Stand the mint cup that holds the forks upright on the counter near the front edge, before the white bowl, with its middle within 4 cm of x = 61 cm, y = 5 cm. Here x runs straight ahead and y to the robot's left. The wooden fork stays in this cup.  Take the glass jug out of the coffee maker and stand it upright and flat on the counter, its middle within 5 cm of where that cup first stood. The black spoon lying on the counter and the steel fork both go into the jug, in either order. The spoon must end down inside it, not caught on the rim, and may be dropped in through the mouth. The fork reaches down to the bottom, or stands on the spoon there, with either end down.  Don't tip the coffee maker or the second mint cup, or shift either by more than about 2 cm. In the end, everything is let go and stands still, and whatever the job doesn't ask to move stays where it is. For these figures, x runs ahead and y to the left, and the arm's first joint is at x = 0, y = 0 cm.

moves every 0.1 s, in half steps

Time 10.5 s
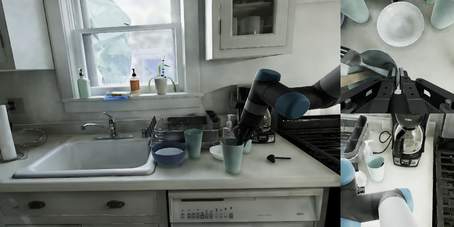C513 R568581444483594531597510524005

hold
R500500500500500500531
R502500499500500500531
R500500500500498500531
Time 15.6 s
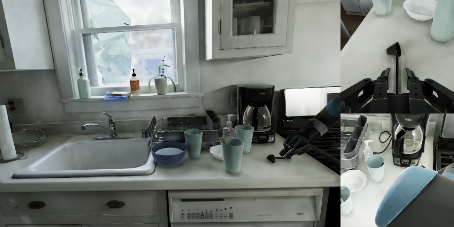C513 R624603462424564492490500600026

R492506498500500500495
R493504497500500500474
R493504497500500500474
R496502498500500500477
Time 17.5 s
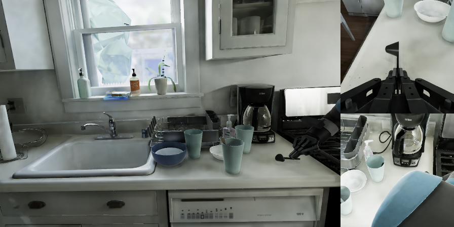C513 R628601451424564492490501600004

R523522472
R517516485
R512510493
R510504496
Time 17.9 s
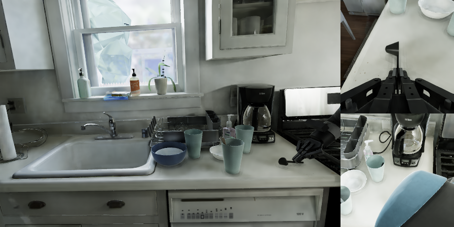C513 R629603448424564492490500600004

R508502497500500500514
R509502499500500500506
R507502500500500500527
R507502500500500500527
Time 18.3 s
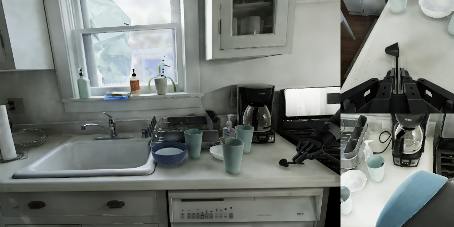C513 R629603448424564492490500600010

R506500501500500500521
R503500501500500500518
R501498502500500500511
hold
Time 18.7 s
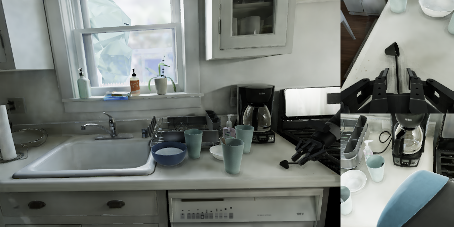C513 R630603448424564492490500600031

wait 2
R504488502
R508476502
R515450509500508500500
R521424515500514500500
R518406529501530502500
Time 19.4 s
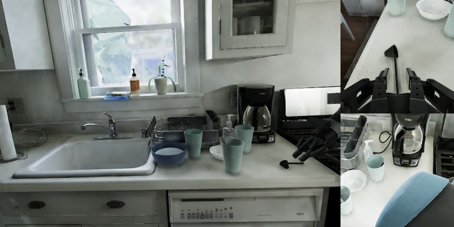C513 R632599449423564494493501600031

R512396542501542502500
R499400559502560503508
R486406569503574505508
R477418573501578506511
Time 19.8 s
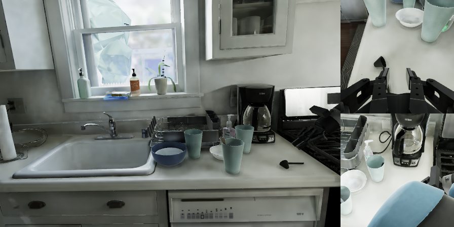C513 R632588456424564511515500599033

R471428572501580506511
R468436567501574506509
R466444563503570505506
R466448559504568507506
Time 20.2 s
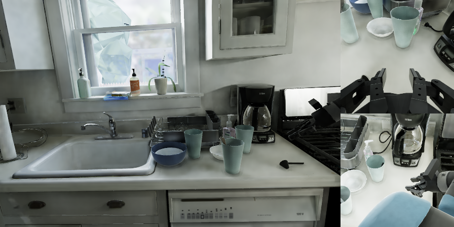C513 R630580465430563535546500589042

R466450556504566507505
R466450556504566507506
R465450557506568506505
R463450563505572504507
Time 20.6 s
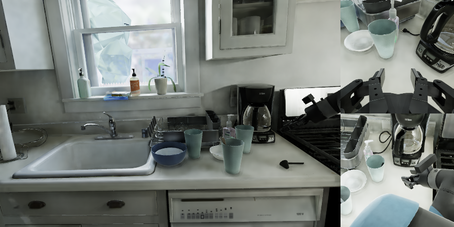C513 R626575472442561554568500573047

R460448569505578504506
R456444581506588506507
R452438590508598505506
R450434601509606506505
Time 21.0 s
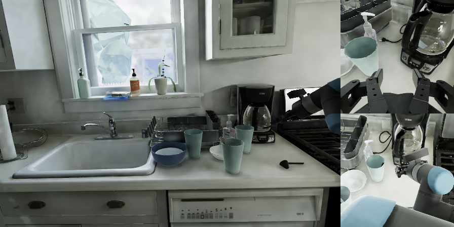C513 R622569482465560572589499545053

R447430608510610505500
R444428612512612504500
R443428613514612503500
R442430611513610502500
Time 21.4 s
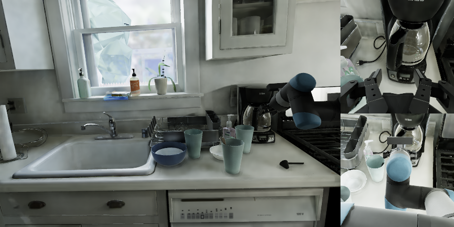C513 R616561496501557582600499500056

R441432607512608500500
R449444588509590499500
R456454570508572497500
R468468543506546499500
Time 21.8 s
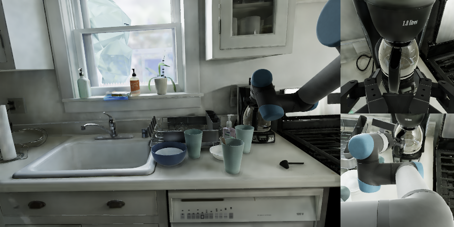C513 R611554508533554577592500461056

R478482525503528498500
R486490511502514499500
R491496505500506500500
R494500501
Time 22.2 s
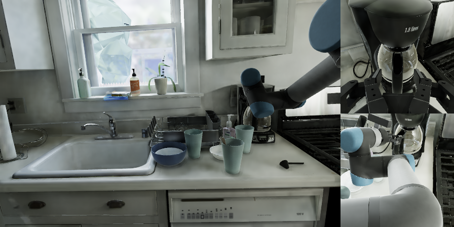C513 R609552510540553575588500453056

R496500500
R497502499
R497502499
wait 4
R503506505502500499500
R506510510503500498500
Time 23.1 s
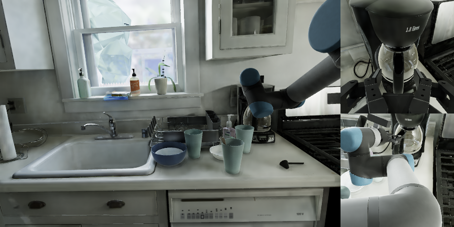C513 R609553510540553575588500453056

R516526526507500496500
R525536541510502494500
R535544553515502493500
R542548564516502492500
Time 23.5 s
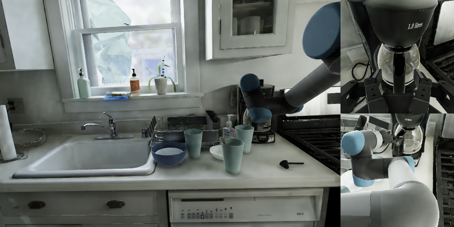C513 R610556513540551576588500453056

R541544562515502493500
R538536559510502494500
R530526545507500496500
R523516530
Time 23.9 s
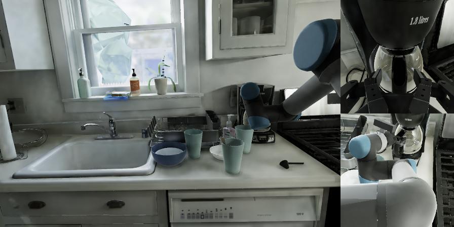C513 R614562521542545579588500453056

R517508520
R512504512
R509502506502502499483
R508500505502502499483
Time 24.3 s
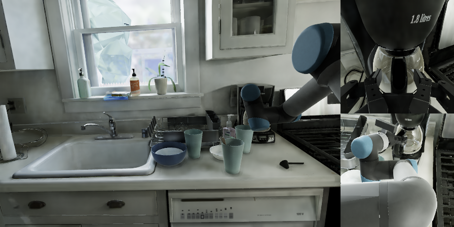C513 R615563522542544579588500453056

R507500503500502500460
R507498503500500500460
R504498502500500500460
R503498501500500500461
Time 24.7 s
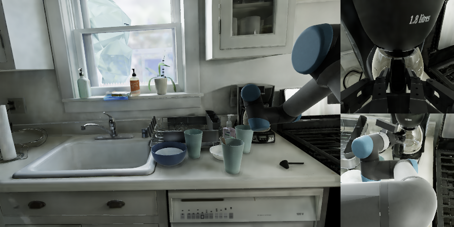C513 R616563523542544579588500453028

R501498502500500500471
R500500500500500500473
R500500500500500500473
R500496500500500500473
R500492500
R500484500
R500476500
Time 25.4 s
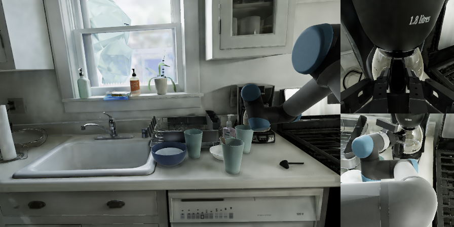C513 R616563523542544579588500453027

R500476493
R498478485
R498482459
R498486436
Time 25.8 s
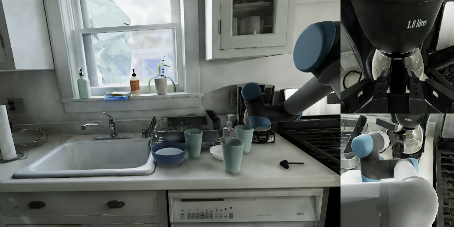C513 R616561521543545579588499453027

R499488407
R501490387
R505490370
R511490362
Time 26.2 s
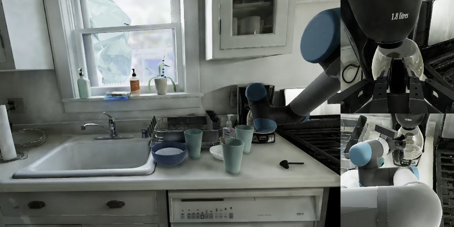C513 R617561509543545579588499453027

R518490355
R525492350
R530494350
R535496351
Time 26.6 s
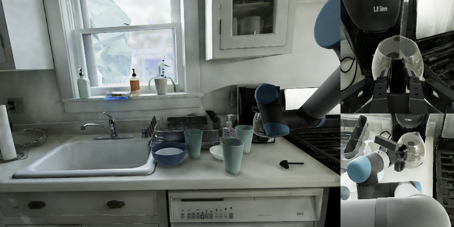C513 R619561494543545579588499453027

R534502361
R534508369
R529520388
R526528404
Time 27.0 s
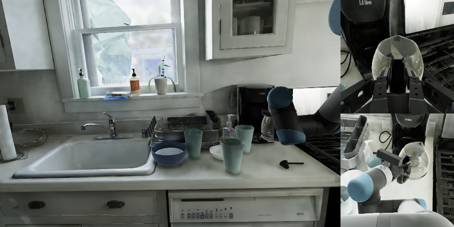C513 R624562478543545579588500453027

R519540427
R516548446
R510550463
R507552477
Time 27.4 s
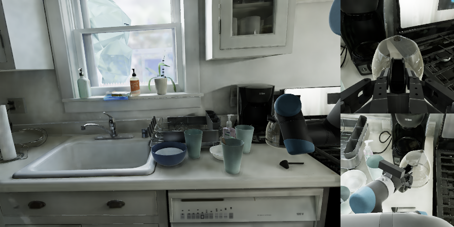C513 R626568470543544579588500453027

R503546486
R502540492
R500530496
R500522496
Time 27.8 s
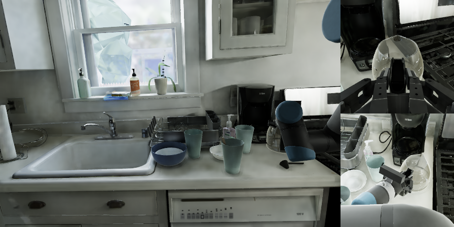C513 R626573469543544579588500453027

R498514497
R498508497
R499504498
hold
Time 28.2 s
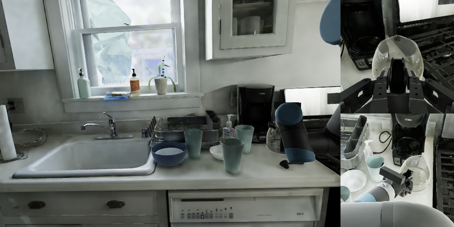C513 R626574469543544579588500453027

hold
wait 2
R499500498500500500533
R499500498500500500533
R499498498500500500533
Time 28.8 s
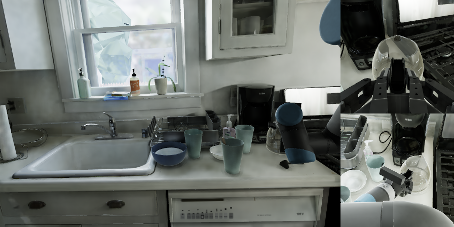C513 R626574469543544579588500453028

R499498498500500500533
R495486496500500500531
R493474493500500500515
R488450484500494500500
